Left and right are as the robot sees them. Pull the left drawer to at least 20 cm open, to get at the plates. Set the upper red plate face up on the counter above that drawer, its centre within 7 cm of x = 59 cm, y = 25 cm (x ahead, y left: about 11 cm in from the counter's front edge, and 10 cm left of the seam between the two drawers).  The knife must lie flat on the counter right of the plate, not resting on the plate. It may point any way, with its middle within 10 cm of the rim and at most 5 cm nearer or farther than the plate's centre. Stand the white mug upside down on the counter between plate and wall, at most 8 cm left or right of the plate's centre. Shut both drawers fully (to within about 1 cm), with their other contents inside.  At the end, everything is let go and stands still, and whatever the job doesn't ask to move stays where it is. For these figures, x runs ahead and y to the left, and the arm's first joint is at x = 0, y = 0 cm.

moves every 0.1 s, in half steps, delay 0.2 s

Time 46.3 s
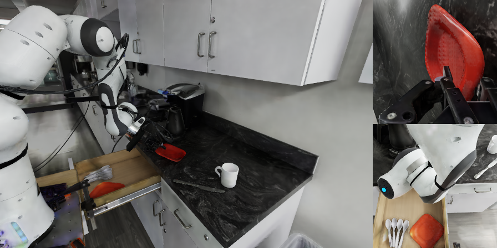C521 R472628473579561505439579502028e418489405

R452506487
R451504483
R451502478500506496500
R452498476499508494500
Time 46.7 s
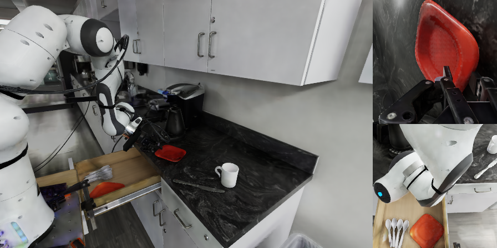C521 R466629474578562507437578500028e417489405

R448492469499508494500
R443488462499508494500
R430482453501510497500
R420476444502510499500
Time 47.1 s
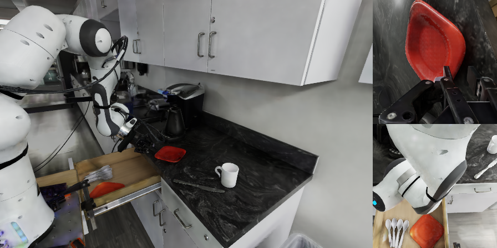C521 R460630474578563507437578499028e415489406

R429474445504510498500
R423478447505514506500
R419486451507516515500
R424490458506516517500
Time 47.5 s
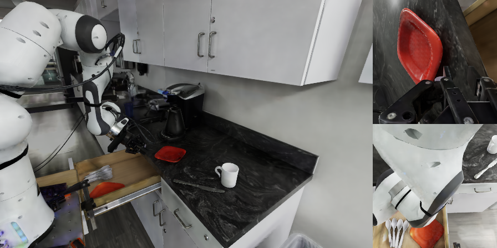C521 R449630470576564507436577499028e411486405

R417498463507518525500
R412504465509520533500
R422508469508520532500
R421508470509522533500
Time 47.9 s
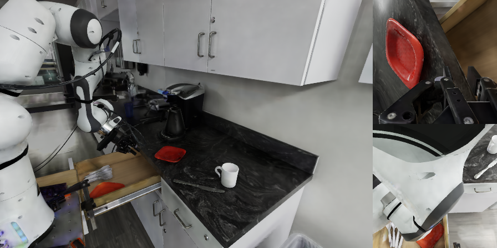C521 R435629466570572505428570504028e409482403

R415510468508524536500
R422510469506522532500
R419510471505524535500
R412512472505524535500
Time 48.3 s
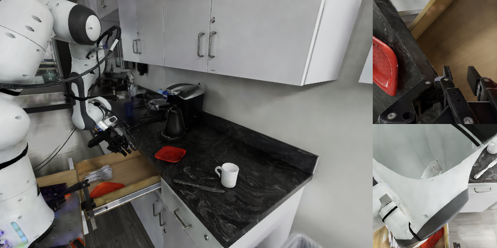C521 R424631465558581504419558511028e409479400

R420510473504524533500
R417510472502524534500
R412512472501526537500
R421510472501524532500
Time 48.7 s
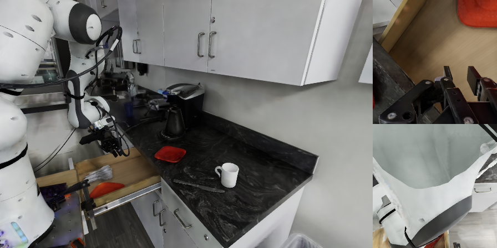C521 R412633463543590502411542519028e410478399

R417512472500522533500
R411516473499524536500
R418516474497522532500
R413520474496524535500
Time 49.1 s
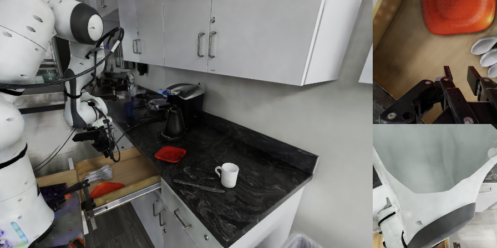C521 R398634461525597501407524528028e412478398

R407524474493524538500
R414524475492524535500
R410526475492524535500
R404526473492526535500
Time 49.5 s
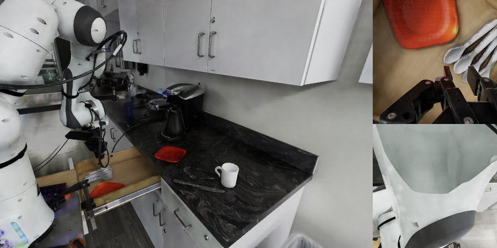C521 R386635459509600499407509537028e415479398

R408526472493526532500
R405526466491532528500e506528524
R404524462489538525500
R408522463488538521500
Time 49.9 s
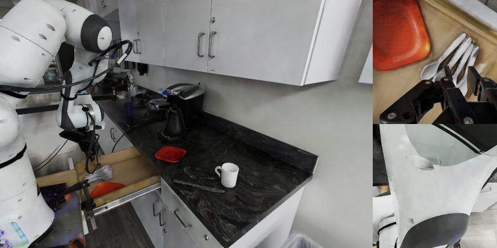C521 R374637457494600498411495545028e418483400

R406522457487542515500
R402522454485548511500
R417520457486544508500
R420520455485544507500
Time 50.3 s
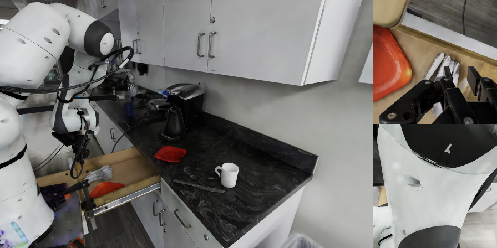C521 R361639453483598497420488559028e417485402

R425522455485546505500
R445520461487538501500
R454528466487534501500e444508526
R460536470489530500500
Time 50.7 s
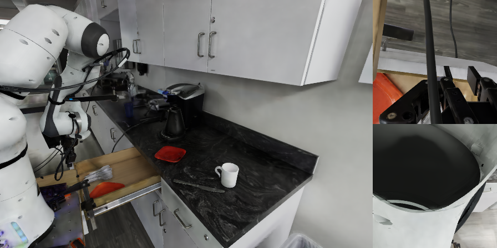C521 R349640448478597496432487573028e411486406

R473546475491526500500
R482552480491520500500
R491554484493514499500
R494550492493512499500
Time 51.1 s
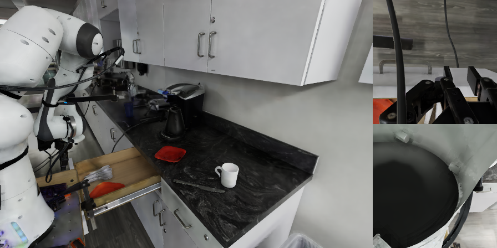C521 R343643445476597496440489579028e405487409

R496546495493510499500
R494542496495510498500
R495540498495510498500
R496540495495508498500
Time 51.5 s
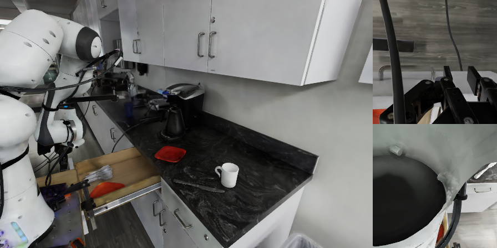C521 R343647444476597495442489581028e402490411

R496540495495508498500
R496534495495508498500
R496528495495508498500
R495524494495508498500
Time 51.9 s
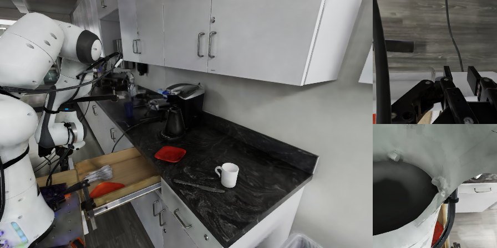C521 R343650445476597495442490581028e401492413

R497520493497508497500
R497520493497508497500
R497520493497506497500
R497516493497506497500
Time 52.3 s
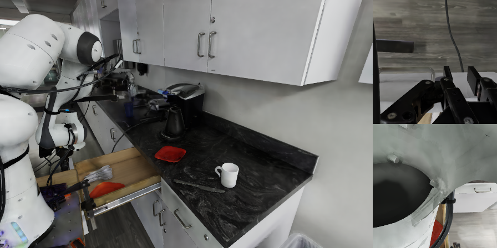C521 R343652445476597495443490582028e401494414

R497512497
R500506500
hold
hold
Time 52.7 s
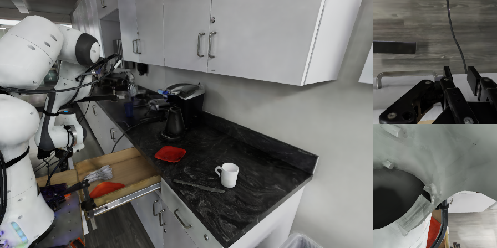C521 R343654444477597494445492583028e399495415

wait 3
R509498505
R518500511
R533500520
R547500525499498498500
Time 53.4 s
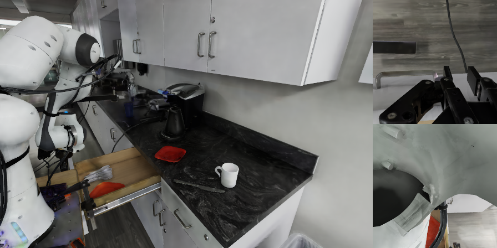C521 R343654445477597495446492584028e399495415

R565500532501496493500
R577502535503494488500
R571502529503494488500
R586502535505494482500
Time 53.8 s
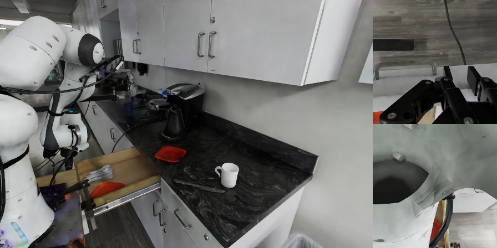C521 R348654448476597496448490585028e402495414

R601500540506492480500
R613498545507492477500
R623494549508492474500
R629492551509492472500e482474489
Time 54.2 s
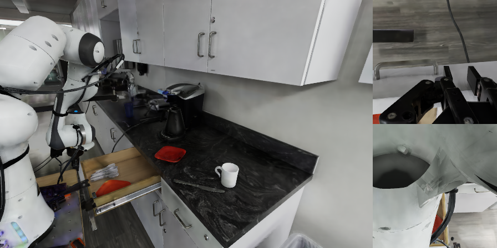C521 R355655452480598499448490585028e403495414

R629492551508492470500e478476490
R599490539506492475500
R594488538505492478500
R594488538505492478500
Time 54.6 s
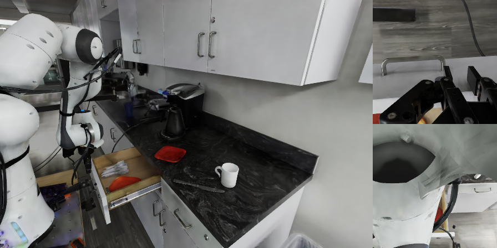C521 R370656459489599503447491584028e402494414

R604488541506492475500
R590488534505492478500
R596488538505494478500
R600488540505496478500
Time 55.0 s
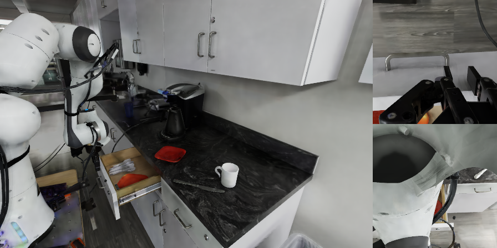C521 R380656464496600506445492583028e400493414

R608488545507496477500
R591488536506498480500e485496500
R594490538506498480500e482500504
R596492542508498479500
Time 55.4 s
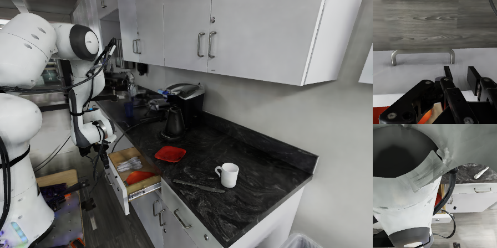C521 R391655469504599510444494582028e399493414

R600494547508498479500
R581496538506498484500
R584500541506498484500
R590502543507498481500
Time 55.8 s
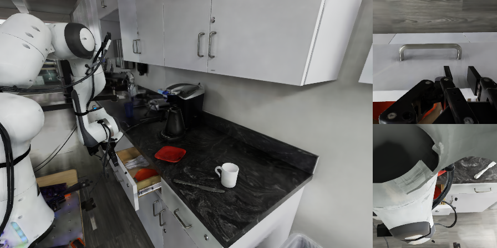C521 R402654474512598513443496582028e396494415

R598504548509498481500
R606504550508498479500
R606506550508498479500
R592506542507500481500
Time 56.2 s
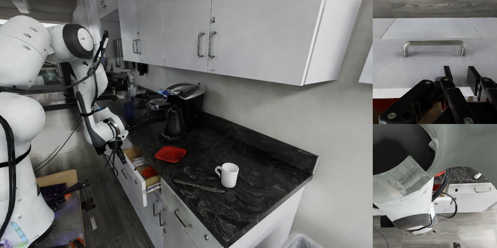C521 R412653479518597517443497582028e394496416

R583506537506500484500
R570506532504498485500
R561506527503498488500
R548506520502498490500
